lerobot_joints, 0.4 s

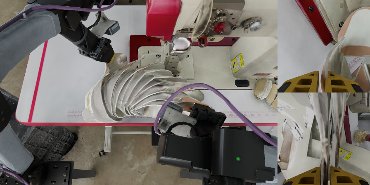R joints 80 66 55 -73 49 4, 155 -154 196, 75 -8 -66, 63 -25 74, 5. L joints -22 110 92 -60 27 7, 347 90 140, 0 -49 -87, -52 -74 42, 3. Camera 4 -5 697, 37 0 -93, 0 -100 0
{"right_j1.pos": 79.6, "right_j2.pos": 66.5, "right_j3.pos": 54.7, "right_j4.pos": -73.4, "right_j5.pos": 48.7, "right_j6.pos": 3.9, "right_grip.pos": 5, "left_j1.pos": -22.0, "left_j2.pos": 109.8, "left_j3.pos": 91.6, "left_j4.pos": -60.2, "left_j5.pos": 27.1, "left_j6.pos": 6.6, "left_grip.pos": 4}

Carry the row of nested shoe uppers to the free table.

{"right_j1.pos": 79.7, "right_j2.pos": 66.7, "right_j3.pos": 55.1, "right_j4.pos": -71.8, "right_j5.pos": 49.8, "right_j6.pos": 4.6, "right_grip.pos": 0, "left_j1.pos": -22.0, "left_j2.pos": 109.9, "left_j3.pos": 91.9, "left_j4.pos": -60.2, "left_j5.pos": 28.3, "left_j6.pos": 6.9, "left_grip.pos": 0}
